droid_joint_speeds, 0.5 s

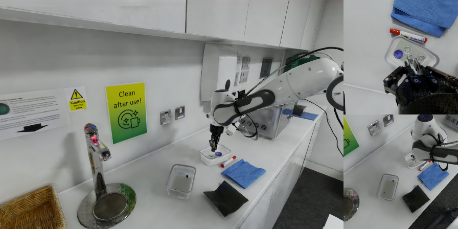R joints -12 23 9 -101 -7 128 -18, 661 -49 62, 6 -5 -100, -30 95 -6, 22. Camera 165 658 555, 74 -59 -33, -62 -78 1

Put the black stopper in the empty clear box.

[0.26, 0.00, -0.03, 0.06, -0.05, -0.14, 0.95, 0.74]
